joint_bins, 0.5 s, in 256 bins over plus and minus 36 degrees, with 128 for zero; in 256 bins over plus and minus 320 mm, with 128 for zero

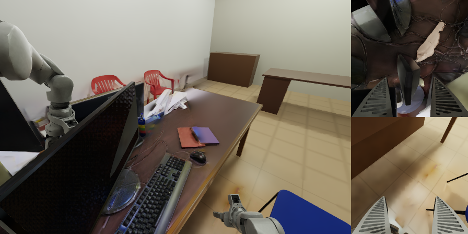R joints -67 -1 0 -102 0 -54 -1, 448 -245 -174, 52 -3 -85, -1 -100 3, 119. L joints -69 18 -156 -53 -52 -49 -47, 527 539 198, -8 25 -96, -84 51 21, 108. Base. Camera 46 27 670, 86 0 -50, 0 -100 0

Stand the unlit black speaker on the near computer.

128 128 128 128 128 128 128 252 139 124 139 129 126 127 143 230 128 128 128
